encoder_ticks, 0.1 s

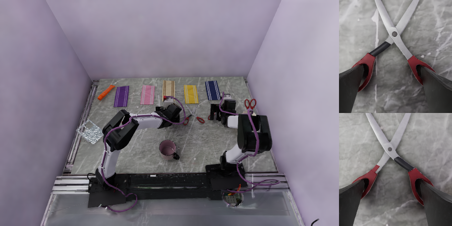R joints -11 86 28 17 -2 -3, 335 -361 19, 74 -10 -66, -13 -99 0, 87. L joints -53 122 77 -8 -35 -36, 359 -37 19, 76 -6 -65, -8 -100 0, 88. Camera -203 -2 923, 55 -4 -84, -11 -99 -2
1928,3028,2361,2237,2026,2018,87,1449,3434,2919,1960,1655,1636,88

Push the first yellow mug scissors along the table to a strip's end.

1932,3030,2372,2228,2031,2014,88,1452,3439,2928,1964,1659,1641,88
